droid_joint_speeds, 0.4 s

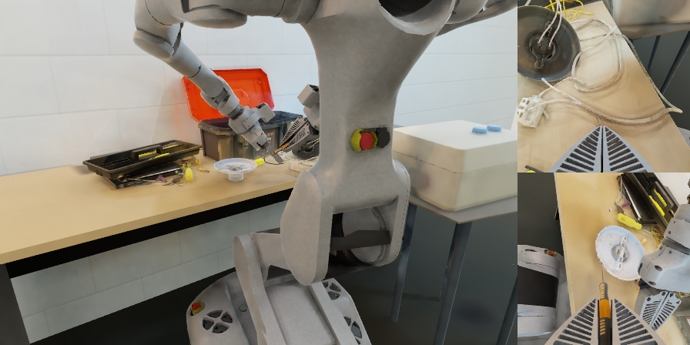R joints 48 -74 -160 -144 36 -26 5, 434 -77 125, 41 52 -75, 89 -3 46, 14. L joints -3 23 119 -70 -63 6 -37, 555 -112 39, 2 -66 -75, -100 4 -6, 0. Camera -496 372 406, 88 -34 -34, -36 -93 0

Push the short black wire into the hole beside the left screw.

[0.00, 0.00, 0.00, 0.00, 0.00, 0.00, 0.00, 1.00, -0.14, 0.15, 0.08, -0.26, 0.25, -0.18, 0.10, 1.00]
